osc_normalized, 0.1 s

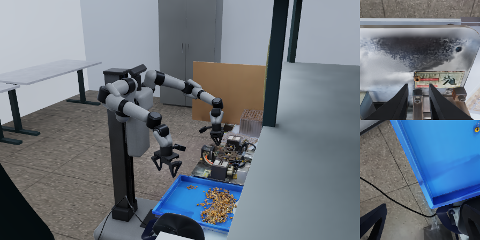R 392 -496 170, 0 0 -100, 90 -44 0, 89. L 526 72 82, 14 1 -99, 6 100 2, 24. Base. Camera 822 -1690 881, -28 90 -34, 96 29 0

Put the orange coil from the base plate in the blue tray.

[0.000, 0.000, 0.000, 0.000, 0.000, 0.000, -1.00, 0.002, -0.007, 0.003, 0.000, 0.000, 0.000, 0.46, 0.000, 0.000, 0.000]
